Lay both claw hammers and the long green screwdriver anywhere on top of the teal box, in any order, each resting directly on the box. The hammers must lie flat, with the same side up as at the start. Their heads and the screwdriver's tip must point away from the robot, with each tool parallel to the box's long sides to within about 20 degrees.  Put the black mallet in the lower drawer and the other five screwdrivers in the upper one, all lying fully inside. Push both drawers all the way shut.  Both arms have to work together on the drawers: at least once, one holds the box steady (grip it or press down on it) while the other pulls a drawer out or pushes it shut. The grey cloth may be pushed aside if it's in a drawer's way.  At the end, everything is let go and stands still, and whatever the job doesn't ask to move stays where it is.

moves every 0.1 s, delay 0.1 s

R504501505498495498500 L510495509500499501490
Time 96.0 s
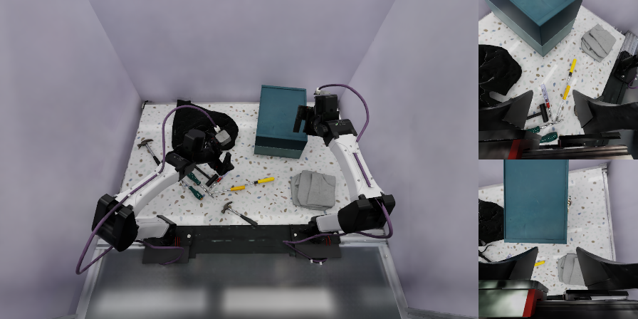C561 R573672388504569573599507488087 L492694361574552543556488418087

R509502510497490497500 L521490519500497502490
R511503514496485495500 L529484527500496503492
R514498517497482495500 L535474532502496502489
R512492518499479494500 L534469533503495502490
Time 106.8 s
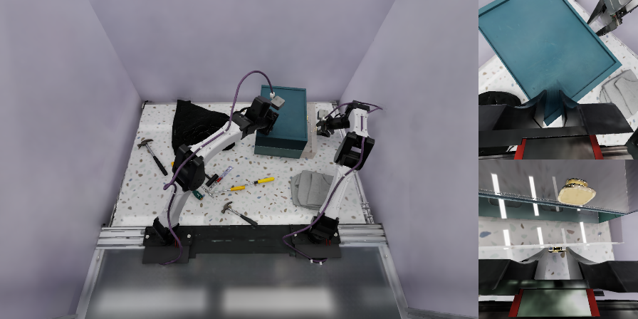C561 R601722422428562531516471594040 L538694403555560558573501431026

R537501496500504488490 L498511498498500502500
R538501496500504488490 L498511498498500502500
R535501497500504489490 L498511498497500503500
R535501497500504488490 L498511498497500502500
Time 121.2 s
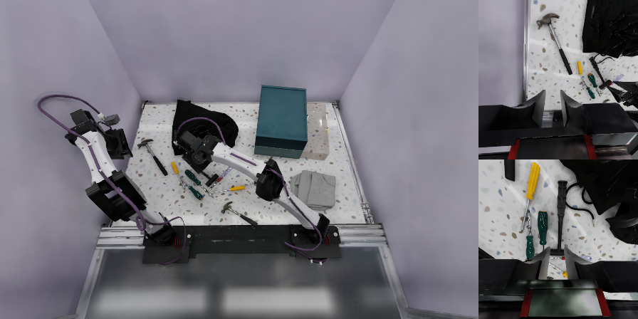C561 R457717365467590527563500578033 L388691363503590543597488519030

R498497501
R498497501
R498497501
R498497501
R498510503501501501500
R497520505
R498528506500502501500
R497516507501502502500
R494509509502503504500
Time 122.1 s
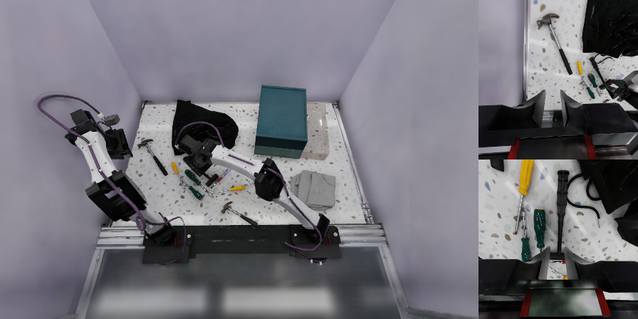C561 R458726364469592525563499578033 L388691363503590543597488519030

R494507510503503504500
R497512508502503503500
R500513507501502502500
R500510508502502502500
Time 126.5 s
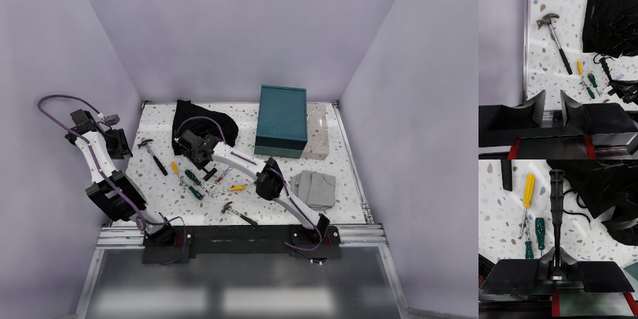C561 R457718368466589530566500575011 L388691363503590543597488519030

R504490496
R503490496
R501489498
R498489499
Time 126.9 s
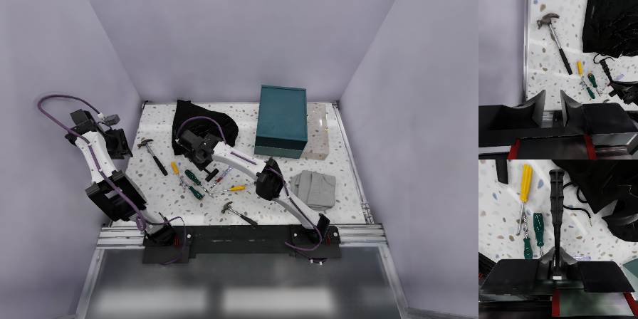C561 R458718367469591528566499575011 L388691363503590543597488519030

R497489500
R497492500
R499496500
R499497500
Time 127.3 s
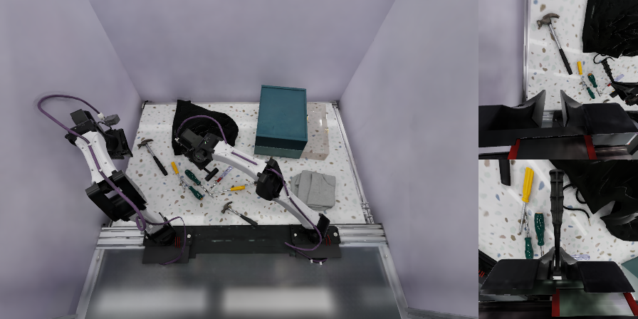C561 R458716367468590529566500575011 L388691363503590543597488519030

R499497500
R499497500
R499497500
R499497500
R499497500
R500497501
R500497501
R500497500
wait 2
R499503501
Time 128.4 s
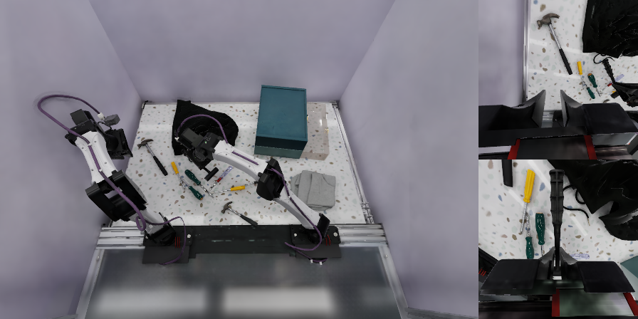C561 R458715367467590529566500575011 L388691363503590543597488519030

R499504501
R499504501
R499486501503502504490
R499468501505504510490
R501445502507507514490
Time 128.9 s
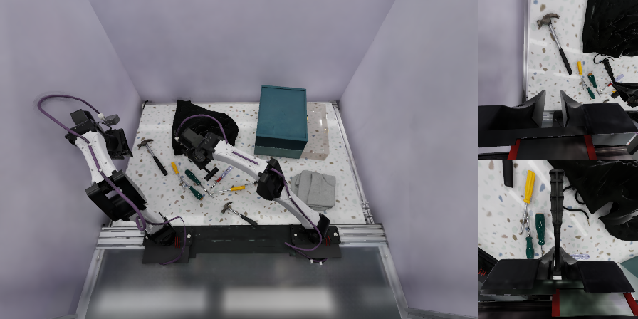C561 R458715367467590529566500575011 L388691363503590543597488519030

R500420505509510520490
R506411511509513520490
R520420513507515515490
R533447516503516508490
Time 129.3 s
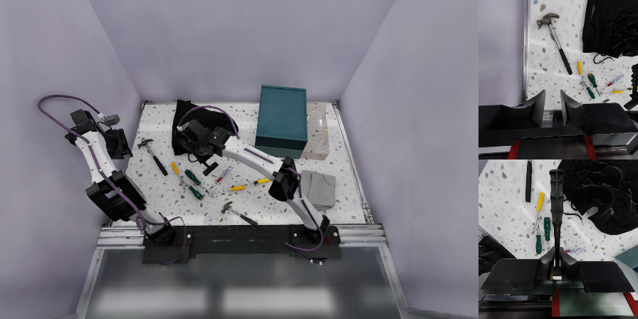C561 R460689366452579538570508571011 L388691363503590543597488519030

R542470520500516501490
R548484520497515497490
R538496514497512496490
R540501511496510494490
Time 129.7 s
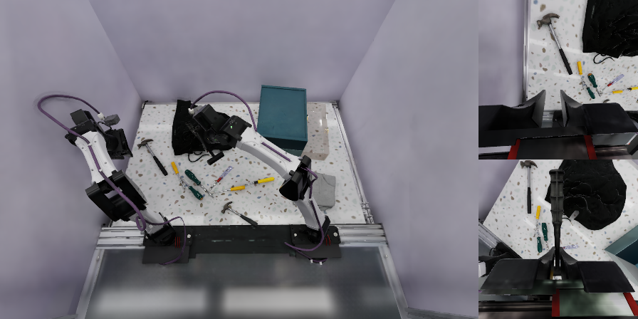C561 R470678371453576545577510563011 L388691363503590543597488519030

R543502510496510494490
R549500512495511493490
R541500512496510494490
R542500512496509494490
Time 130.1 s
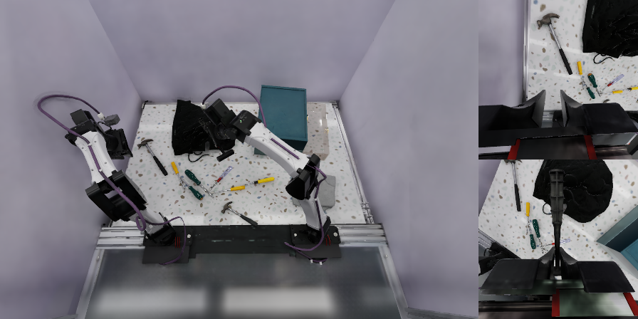C561 R482677376460579546583509556011 L388691363503590543597488519031

R543504510496508494490
R549506511495509493490
R541505509496508494490
R541503510496507494490
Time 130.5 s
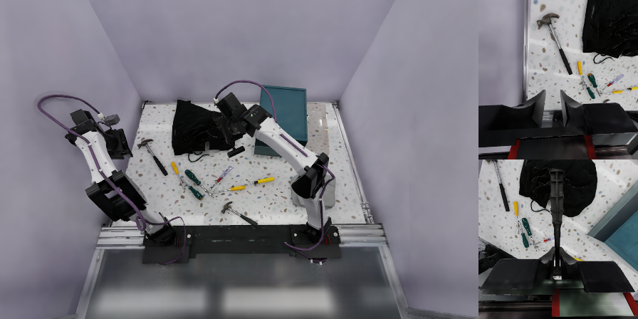C561 R494677380467582547587508548011 L388691363503590543597488519031

R541506508495506493490
R548508509493506492490
R541508507494505493490
R542507507494505493490
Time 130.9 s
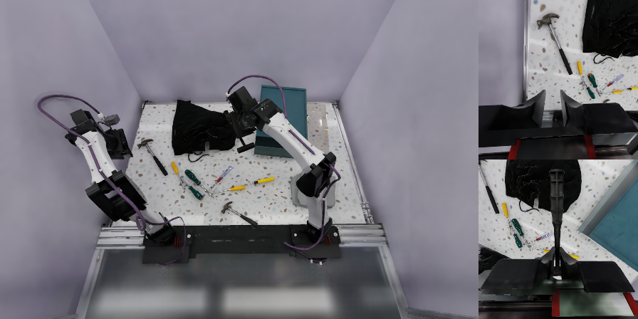C561 R505676384473584547591506541011 L388691363503590543597488519031

R542507504493505493490
R547507506492505493490
R540506504493504494490
R542505505493505494490
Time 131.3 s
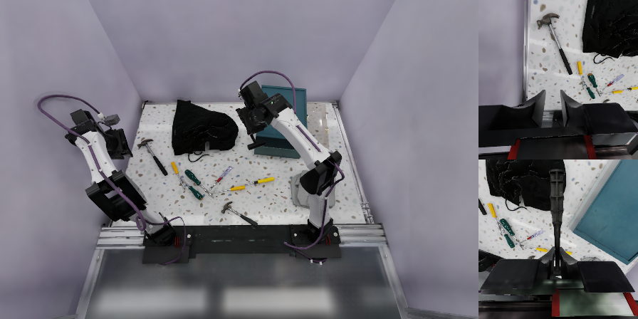C561 R517677388480587545593504535011 L388691363503590543597488519031

R541503504494504494490
R546502506493505494490
R538500505495504496490
R539499507496504497490
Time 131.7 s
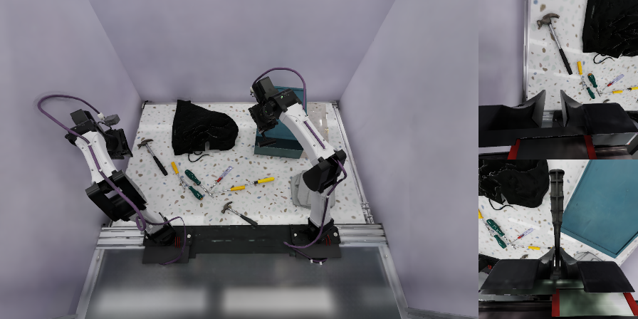C561 R529678391486590542596502529011 L388691363503590543597488519031

R538501507496504497490
R544501508496504497490
R537501505497504497490
R538500506497504498490
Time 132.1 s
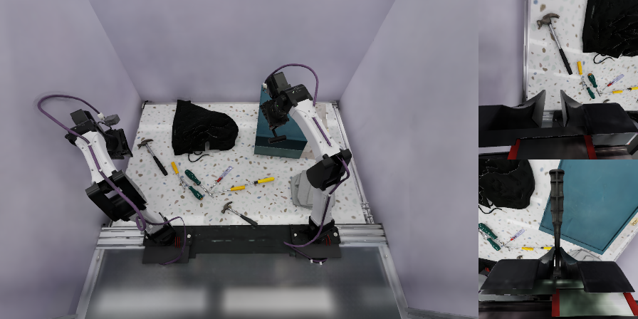C561 R541678395490591541597501523011 L388691363503590543597488519031

R537500505497503498490
R543501507496504498490
R536501505496503498490
R537501506497504498490
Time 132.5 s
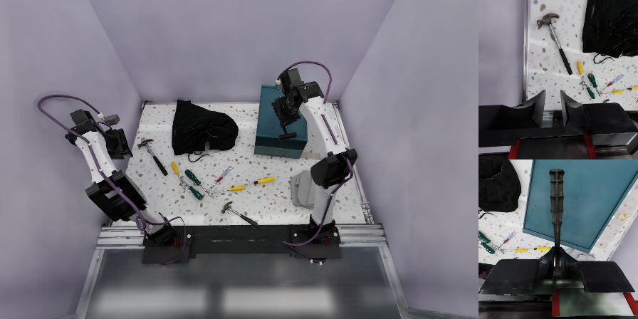C561 R550678398492591541598500519011 L388691363503590543597488519031

R535503507497503499490
R541506509497504499490
R533506508497503499490
R536506510497503499490
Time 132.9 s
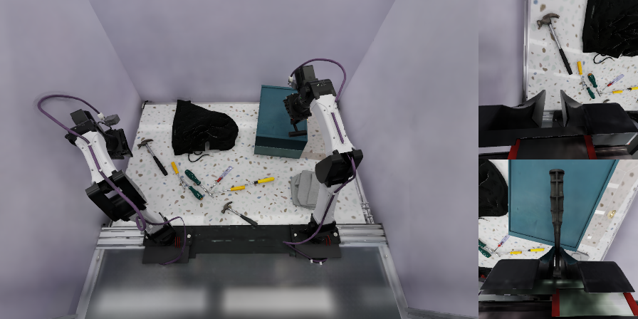C561 R562677400495591542599500513011 L388691363503590543597488519031

R534506511497503499490
R539509513496504500490
R533514511495503499490
R535520510493504499490
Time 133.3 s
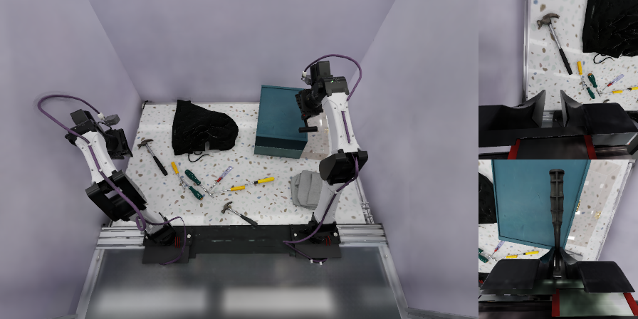C561 R575674405498589546600499506011 L388691363503590543597488519031

R534521510493503500490
R540519513495504500490
R533518511495504500490
R535523510495505500490
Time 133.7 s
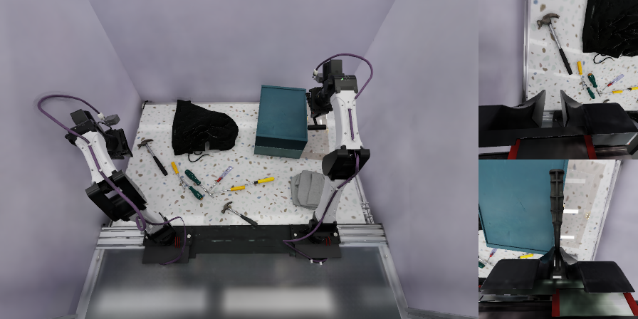C561 R584675407500589545600499502011 L388691363503590543597488519031

R533526512495505501490
R538530514496506501490
R531528514497504501490
R523538513498505501490
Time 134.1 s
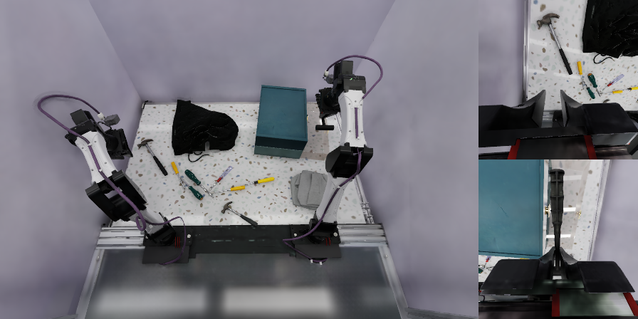C561 R597679409504590544600499493011 L388691363503590543597488519031

R512548511498504501490
R508559509498505501490
R506550510502505501490
R504539513507506500490
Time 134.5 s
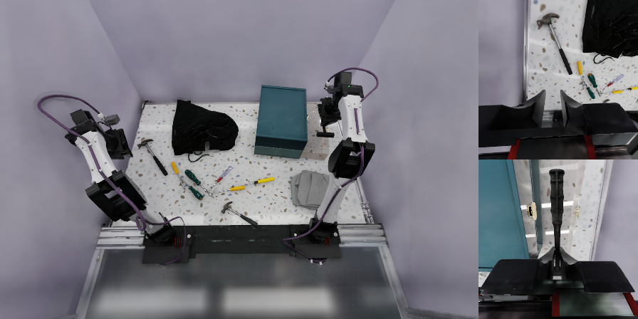C561 R599695409504593537600499491011 L388691363503590543597488519031

R505528514509506499490
R505530513508505499490
R504535512507504499490
R503532510505503500490
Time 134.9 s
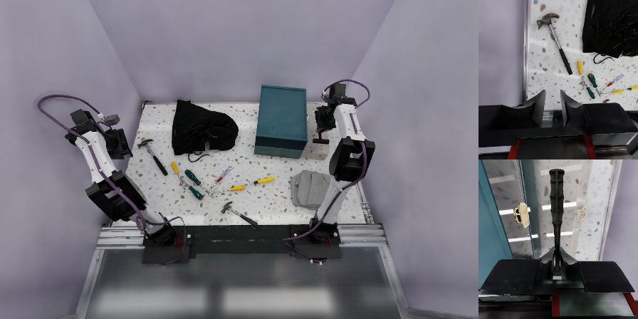C561 R599709410504591540599500489011 L388691363503590543597488519031

R503534508504503500490
R503531509504503499490
R504533508503503499490
R503525505502502500490
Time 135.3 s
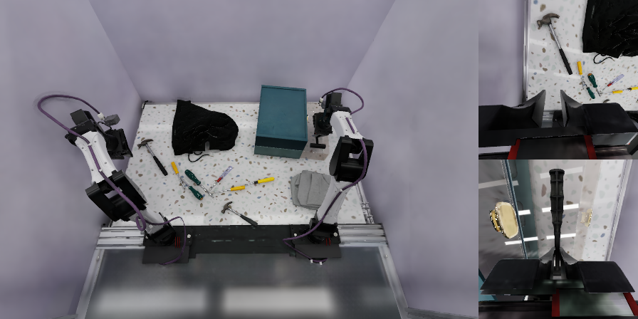C561 R599717410505591542599500488011 L388691363503590543597488519031

R503523506
R503524505
R503526502
R502527500498502500490
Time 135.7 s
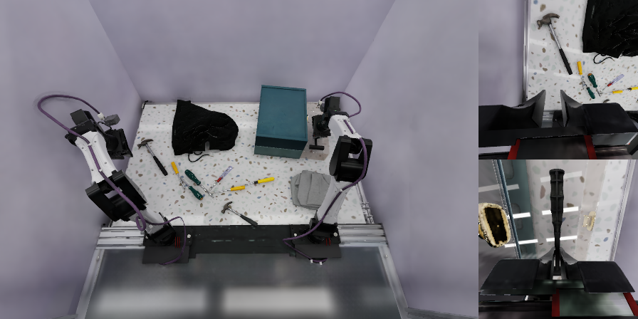C561 R600721412505589545599500488011 L388691363503590543597488519031

R503527500497503500490
R503527499497503500490
R502528499497502501490
R501531497496502501490
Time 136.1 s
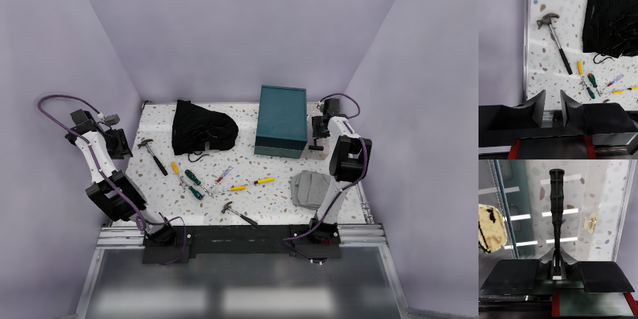C561 R600723412505588547599500488011 L388691363503590543597488519031

R501531496495502501490
R502528497495502501490
R502526497495502501490
R502524496495502501490
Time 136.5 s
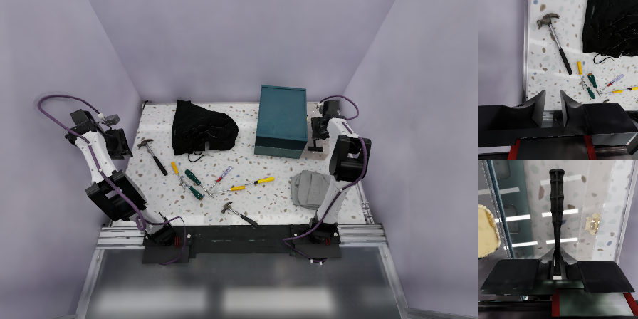C561 R600725413505588547599500488011 L388691363503590543597488519031

R502523496495502501490
R502523495495502501490
R502523495494503501490
R501522494494502501490
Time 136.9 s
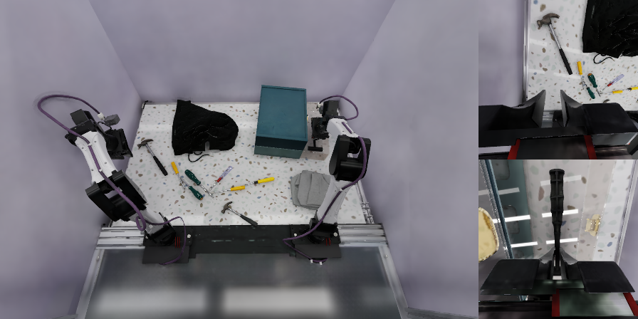C561 R600727413505588546599500488011 L388691363503590543597488519031

R501514495496502501490
R501504497
R501500498
R501500498
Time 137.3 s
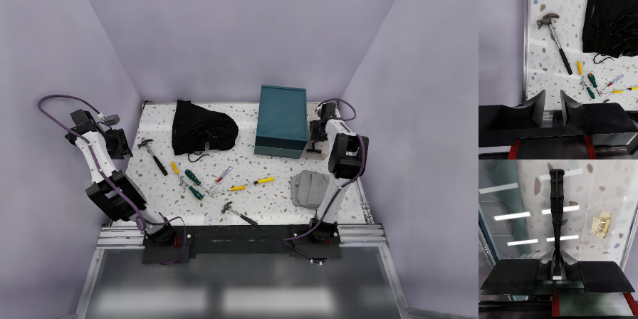C561 R600731412505590544599501487011 L388691363503590543597488519031

R501500498
R501500498
R501500498
R500500498
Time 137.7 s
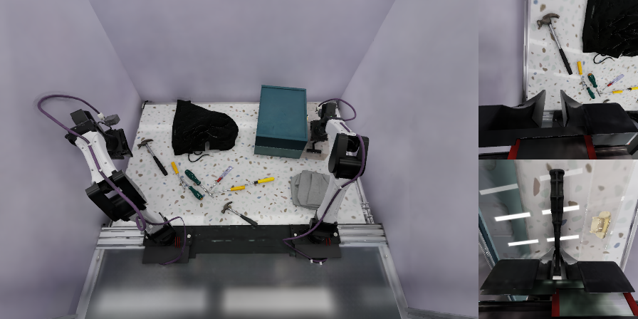C561 R600731412505590544599501486011 L388691363503590543597488519031

R500501498
hold
R500501498
hold
R500500498499500499514 L515499504501503499500
R500501498499500499512 L530498508501506499500
R500500498499500499511 L543497511502509498500
L538495510503508499500
R499488497 L538492509505508499500
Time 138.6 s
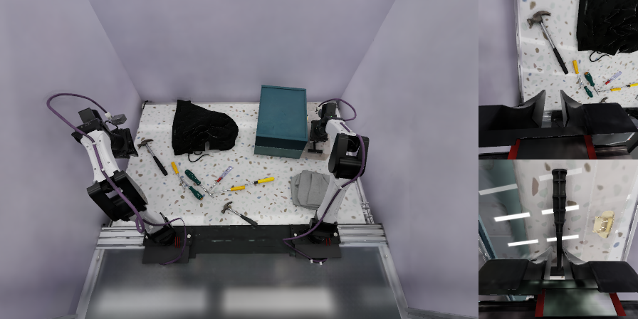C561 R600731412506590544599500486022 L397692366508591542598486512031

R499476495 L538492510505507499500
R498464493 L546493512505509499500
R498463495 L539493511505507499500
R499451501504499500500 L538493511505507499500
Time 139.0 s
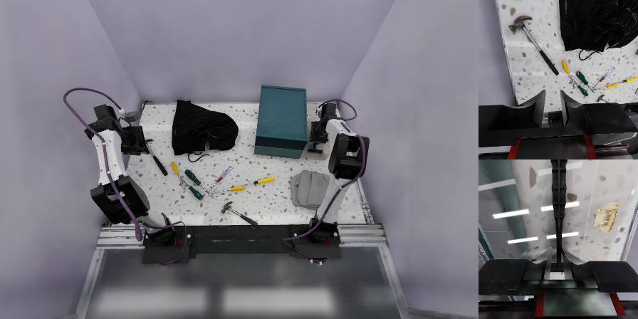C561 R600730408506592539599500486022 L407691368511589543599486504031

R500442506507499499500 L537493510505506498500
R500436507508499499500 L544493512506508498500
R500443508508499499500 L537494510505507499500
R504447507508496500500 L537493510506506499500
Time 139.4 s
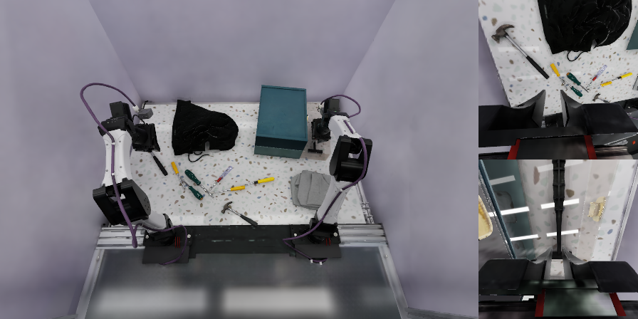C561 R600720407506592539599500486022 L420690371517588544598484493031

R509452505507492501500 L537492511506506499500
R513452505508489501500 L544492513506507499500
R510456507509489501500 L536493510506506499500
R508461509510486501495 L534493511506505500500
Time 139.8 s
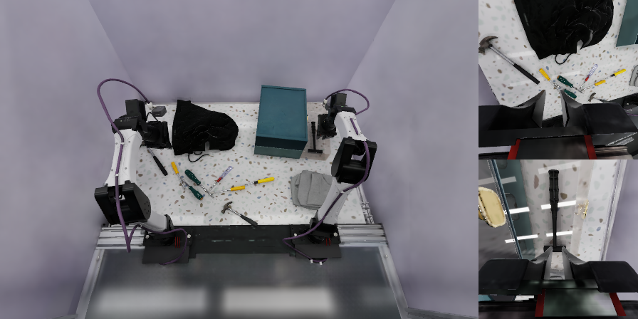C561 R605713406504592539599500488022 L432689374523586546597483484031

R507466511511483502495 L534493512507505500500
R511468513512480502500 L542492513507507500500
R510470513512483502500 L536493511506506500500
R511473514513482501500 L534493512506505499500
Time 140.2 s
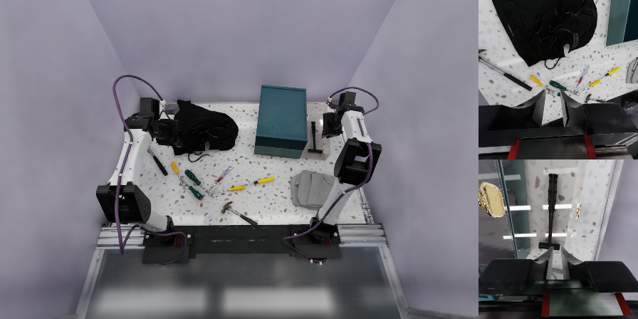C561 R609710406498591542600503499018 L443688376527584547595483475031

R509476515513481501500 L534493515507504500500
R510476516514479502500 L542493518508506500500
R508477516513483501500 L537494516507505500500
R510478517513482501494 L536493518507505499500
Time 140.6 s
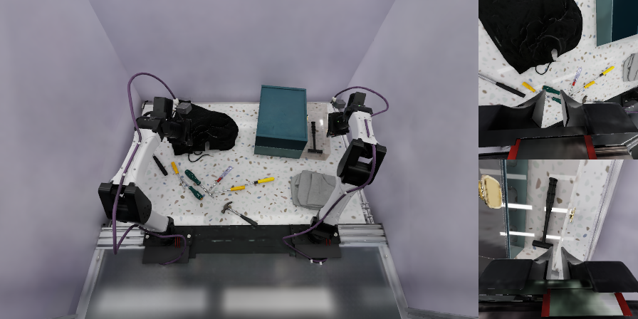C561 R613708406491588547599504511018 L454688378531582548593483468031

R509482517513481501494 L536490521508504499500
R511484518514479502495 L544487523510506499500
R509487516512483502500 L538486520510505499500
R509491515512483502500 L538485520510505499500
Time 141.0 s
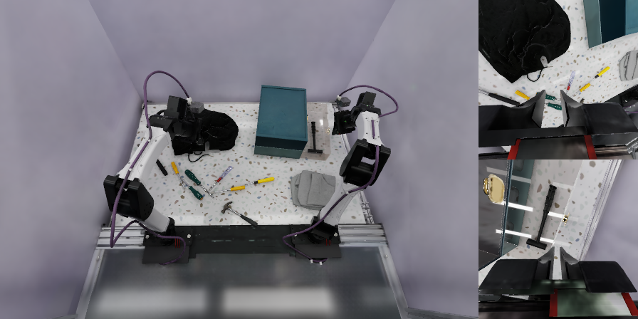C561 R618706407485585551597504523012 L465688381535581548590484460031

R508494515513481501500 L538484521510505498500
R511494516514480501500 L545483524511506498500
R510492516513483501500 L539486519510505498500
R507499517513486501500 L539486519510505498500
